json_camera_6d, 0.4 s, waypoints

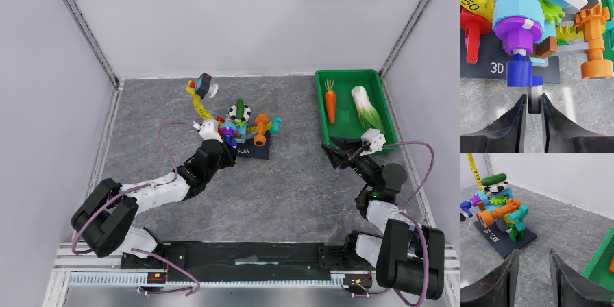R 293 -34 856, -64 -72 26, 77 -58 28, 33. L 7 -10 958, 39 -53 76, 84 -15 -53, 15. Camera 948, -4 -48 -88
{"right": {"position": [0.293, -0.034, 0.856], "rotation": [0.054, -0.378, -0.924, 0.768, -0.576, 0.281], "gripper": 0.033}, "left": {"position": [0.007, -0.010, 0.958], "rotation": [-0.391, -0.836, -0.384, 0.836, -0.148, -0.529], "gripper": 0.015}}

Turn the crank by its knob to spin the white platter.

{"right": {"position": [0.293, -0.034, 0.856], "rotation": [0.054, -0.377, -0.924, 0.767, -0.577, 0.281], "gripper": 0.033}, "left": {"position": [-0.019, -0.003, 0.982], "rotation": [-0.376, -0.842, -0.386, 0.862, -0.165, -0.480], "gripper": 0.000}}
